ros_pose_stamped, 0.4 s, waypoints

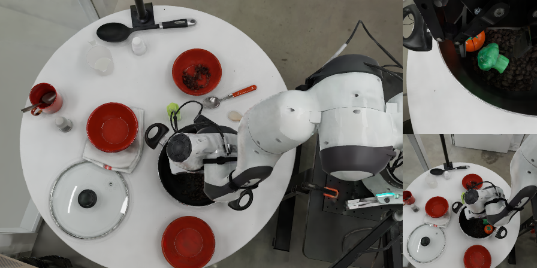R 468 55 75, -31 -7 -95, 87 -43 -25, 77. Camera 500 254 1437, 3 -21 -98, -98 -18 1
pose: {position: {x: 0.4680, y: 0.0555, z: 0.0754}, orientation: {x: -0.832, y: -0.531, z: 0.153, w: 0.055}}
gripper: {position: 0.0765}

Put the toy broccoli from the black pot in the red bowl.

pose: {position: {x: 0.4676, y: 0.0527, z: 0.0280}, orientation: {x: -0.829, y: -0.537, z: 0.149, w: 0.043}}
gripper: {position: 0.0759}
